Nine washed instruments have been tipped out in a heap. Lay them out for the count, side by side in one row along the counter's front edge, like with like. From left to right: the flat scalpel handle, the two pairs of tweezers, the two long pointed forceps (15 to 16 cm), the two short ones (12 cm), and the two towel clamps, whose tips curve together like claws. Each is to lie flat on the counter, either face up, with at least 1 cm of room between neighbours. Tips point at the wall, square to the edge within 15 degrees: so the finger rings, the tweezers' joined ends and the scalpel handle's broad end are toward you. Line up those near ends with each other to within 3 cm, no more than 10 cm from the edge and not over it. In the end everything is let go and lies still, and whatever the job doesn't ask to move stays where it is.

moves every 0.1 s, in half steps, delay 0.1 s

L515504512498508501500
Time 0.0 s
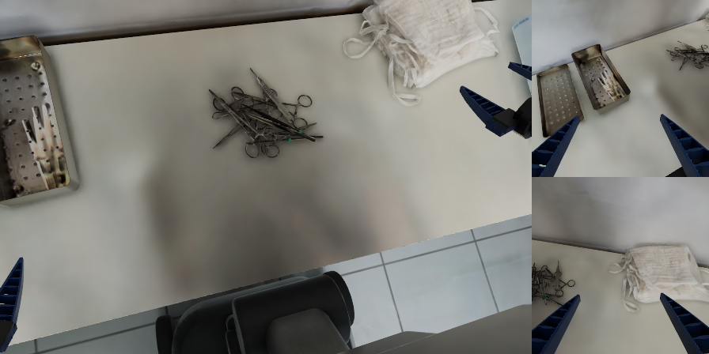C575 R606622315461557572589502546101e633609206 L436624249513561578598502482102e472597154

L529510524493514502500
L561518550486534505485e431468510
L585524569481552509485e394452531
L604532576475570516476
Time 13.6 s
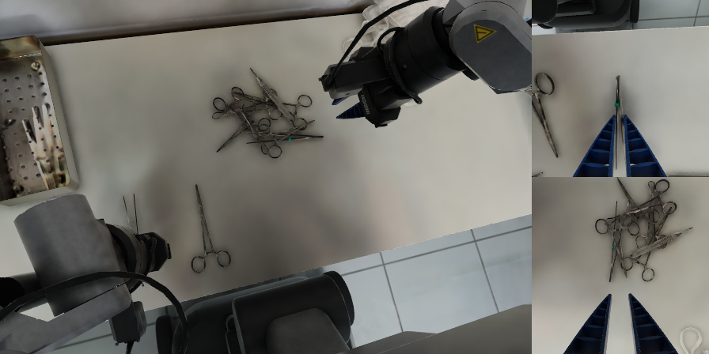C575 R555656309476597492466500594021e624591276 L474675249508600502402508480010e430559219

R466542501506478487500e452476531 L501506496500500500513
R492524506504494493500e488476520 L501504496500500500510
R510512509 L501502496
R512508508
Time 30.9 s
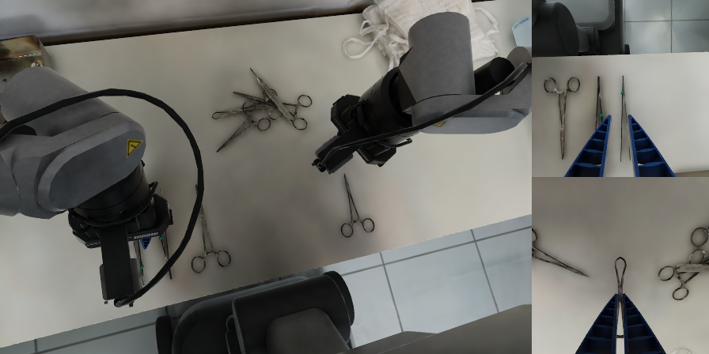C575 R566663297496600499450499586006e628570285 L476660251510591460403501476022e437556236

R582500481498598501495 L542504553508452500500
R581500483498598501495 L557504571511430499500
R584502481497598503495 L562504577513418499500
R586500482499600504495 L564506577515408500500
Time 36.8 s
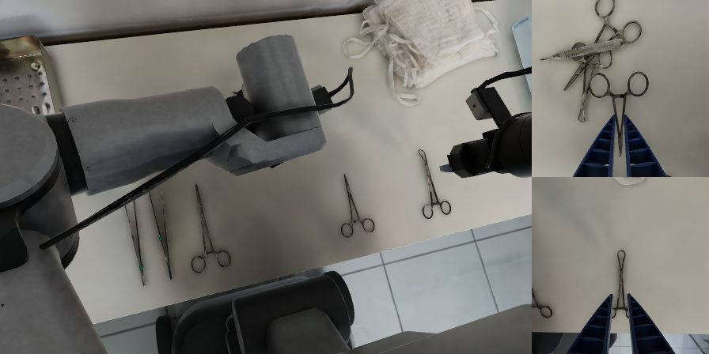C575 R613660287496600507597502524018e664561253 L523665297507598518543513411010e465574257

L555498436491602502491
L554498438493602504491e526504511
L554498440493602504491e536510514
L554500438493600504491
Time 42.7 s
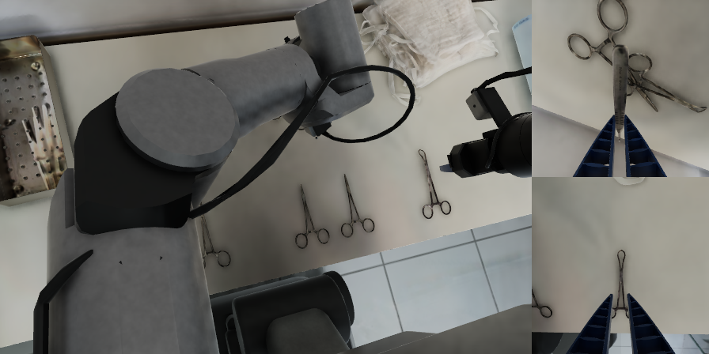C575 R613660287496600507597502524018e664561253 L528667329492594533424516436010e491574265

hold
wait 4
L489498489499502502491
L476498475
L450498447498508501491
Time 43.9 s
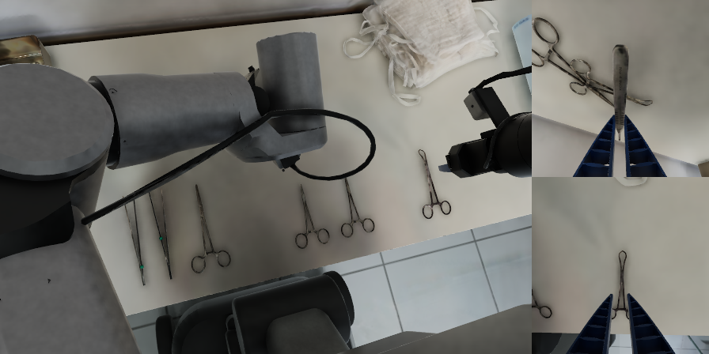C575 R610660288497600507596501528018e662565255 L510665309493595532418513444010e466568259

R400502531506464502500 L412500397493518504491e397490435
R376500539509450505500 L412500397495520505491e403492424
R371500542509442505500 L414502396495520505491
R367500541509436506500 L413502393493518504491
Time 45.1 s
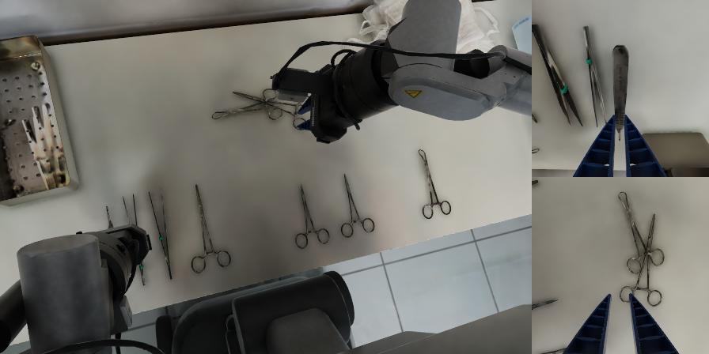C575 R540663308473596502500498600022e617584282 L463671256495596526403501475010e429555214

R386500538502458507500 L497534487e501532488
R418502527501474504500 L501516496500500500514e500522485
R443500518499486504500 L501506496500500500513
R475498510 L502502499500500500510
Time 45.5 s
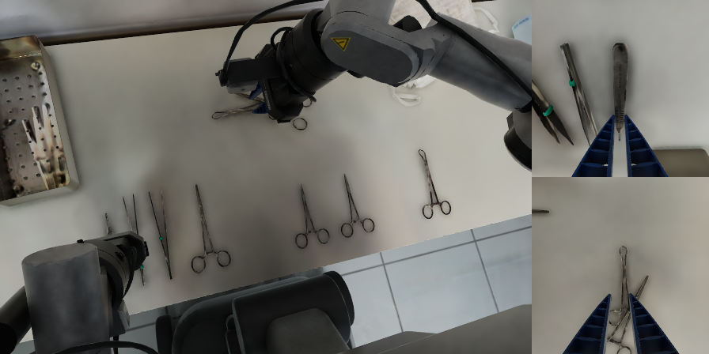C575 R521664314470595495473497596022e597583285 L462676254494596526403501475016e429560212

R490496506
R499498504
hold
R498496501
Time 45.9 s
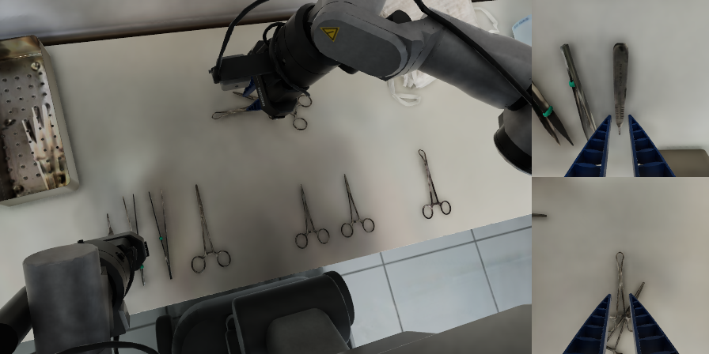C575 R519665315469595494472497596022e594583285 L462676254494596526403501475021e429561212

R496496501
hold
hold
hold
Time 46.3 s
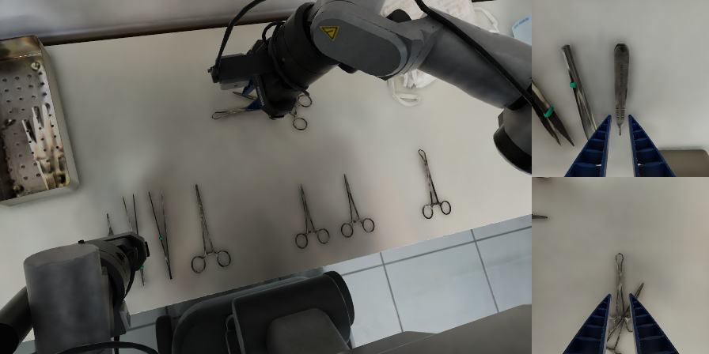C575 R518664315469595494472497596022e593583285 L462676254494596526403501475021e429560212

hold
R498516499 L500484500
R496534499 L500470500
R497550497 L498442499490500499500
R497556495 L499422498480500497500
R499546496 L497432510485500496500
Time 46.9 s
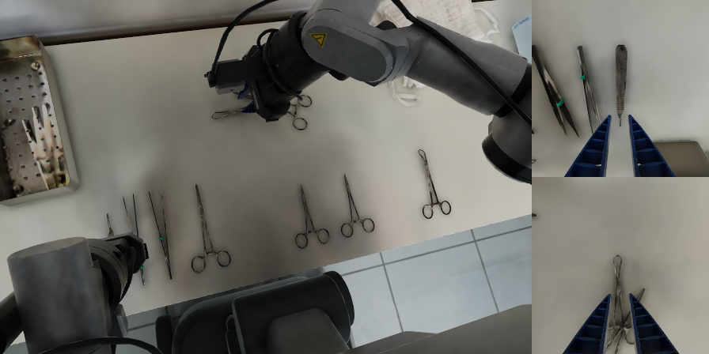C575 R517670315468595495472496596022e590585283 L463669252496598519403500476021e428555212

R501534496 L496454514490500497500
R501516498501500498478 L497476510
R501508496501500498478 L496490507
R502504499500500500490
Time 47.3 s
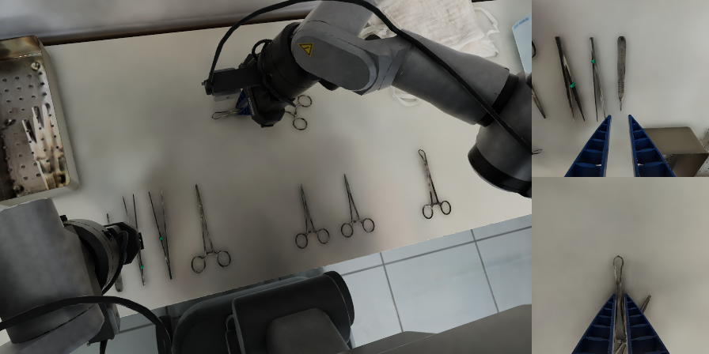C575 R517676315469595495472496596009e587586282 L463661254497599513403501476021e428547212

R502502499500500500494
R502502499500500500494
R504504499501500498494
R504494499
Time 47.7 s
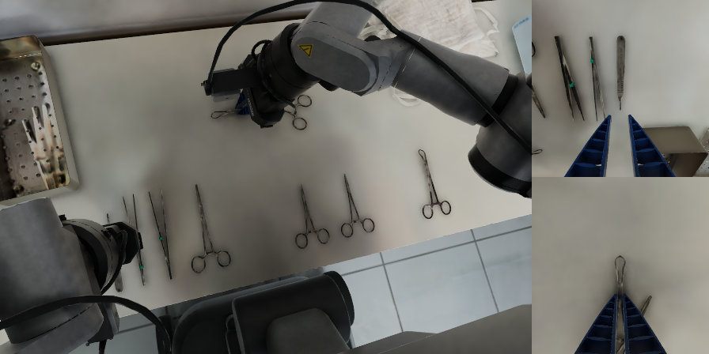C575 R516676315469595495472496596007e587586282 L463661254497599513403500476021e428547212

R504484499
R501466502
R499452504
R497452505
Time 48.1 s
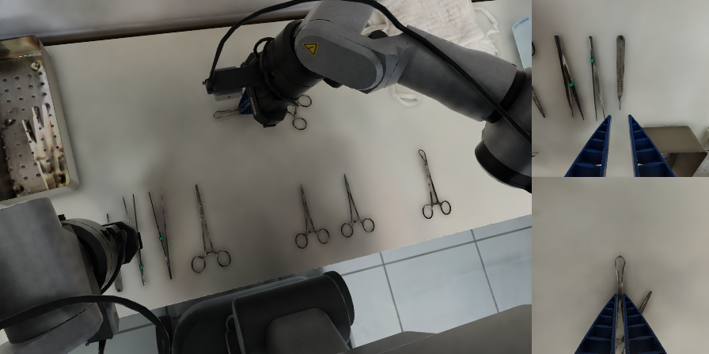C575 R517672314470595494473497596007e589585283 L462660254497599513403500476021e428547212

R497460503
R498478501
R498490501
hold
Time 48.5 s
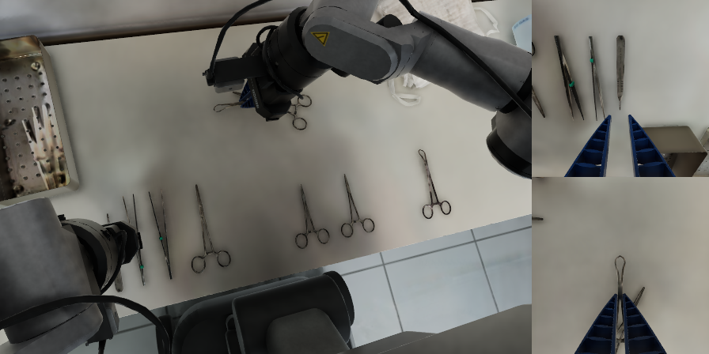C575 R517666315470595495472496596007e592583285 L462660254497599513403500476021e428547212

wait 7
R514500493499506502494
R531500486499512502494
R566502470500528500494
R590502458498542499494
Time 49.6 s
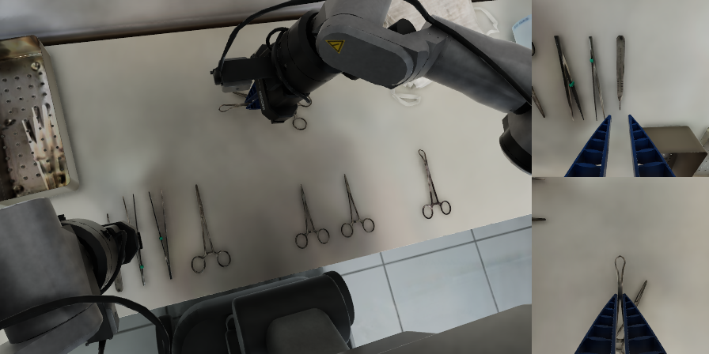C575 R523664313468595499485496599007e603584284 L462660254497599513403500476021e428547212

R610504447498554501494
R620504441498564501494
R623504438498572501494
R621504437499576502494e610524424
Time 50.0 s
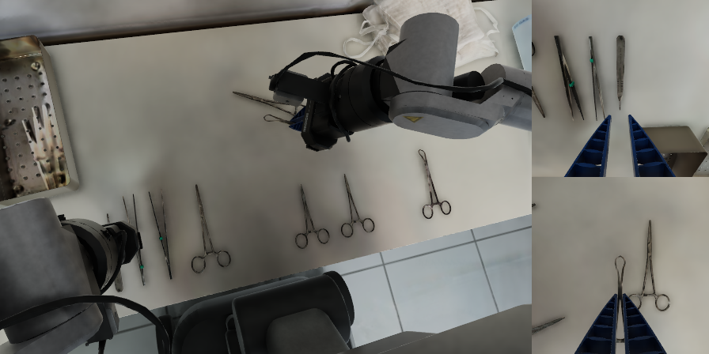C575 R546664303470594513533497594007e627587276 L462660254497599513403500476021e428547212

R619502437499576502494e597520417
R619502435497576503494
R619504437498574501494
R621506435498572501494
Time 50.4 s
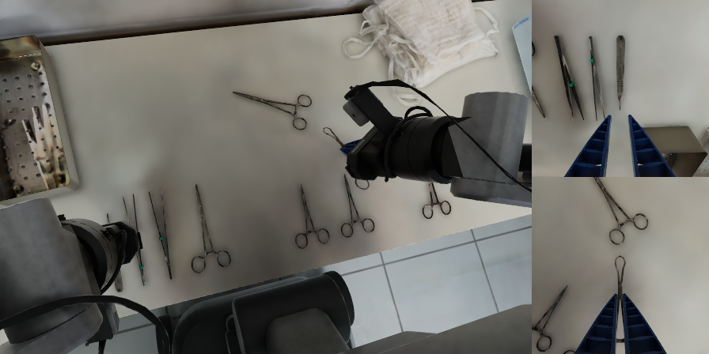C575 R567663294478594527574498567007e644590262 L462660254497599513403500476021e428547212

R615518436498564501494
R614532438498556499494e553508372
R577550454498536499494e524526382
R545564464496522499494
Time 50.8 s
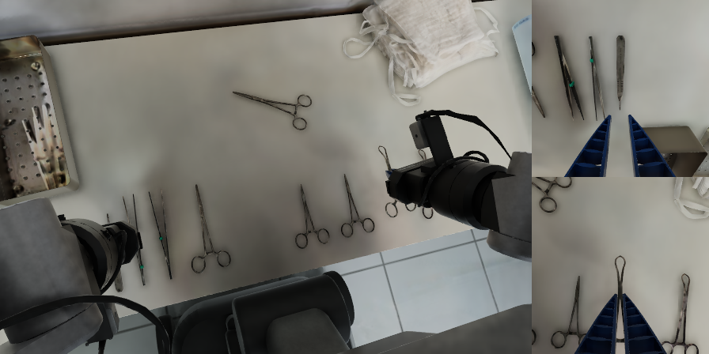C575 R588667284490593535595499530007e655590244 L462660254497599513403500476021e428547212

R517550484498508499494
R506534491e487526455
R499516496498500499514e487522463
R502506494498504501513
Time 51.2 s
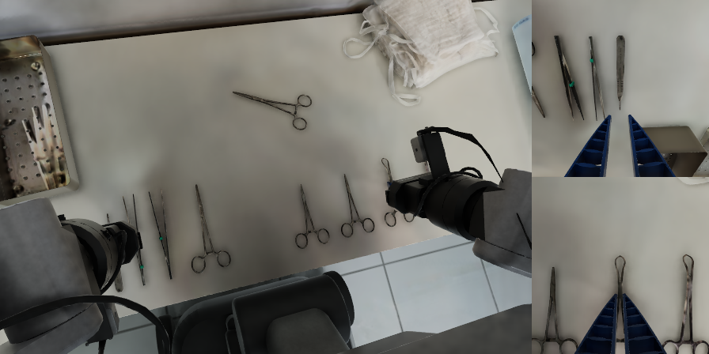C575 R592675281493594534597498525008e655594233 L462660254497599513403500476021e428547212

R501502498499502502510
hold
hold
hold
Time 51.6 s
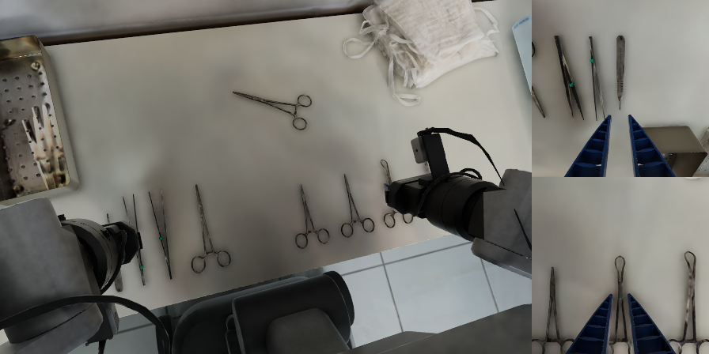C575 R592676281493594534597499523018e654595232 L462660254497599513403500476021e428547212

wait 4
R499480498
R499462498
R474450512496462499500e506490524
R454448525493426496500e506474570
R442458546495410497500
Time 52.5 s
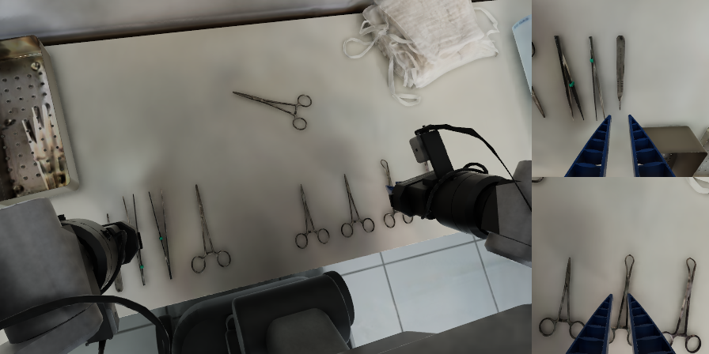C575 R589669280487595528591500542018e655593236 L462660254497599513403500476021e428547212

R440474552496398493500
R444486553496398491500
R445488551497398489500
R446492547501400490500
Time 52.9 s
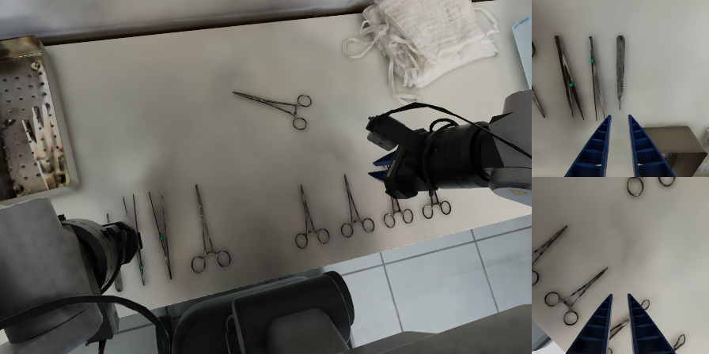C575 R577665287478597509538500592018e650587257 L462660254497599513403500476021e428547212

R445494543501400490500
R448496538503398488500e421476586
R448494540505398489500e416470581
R452496541508398488500
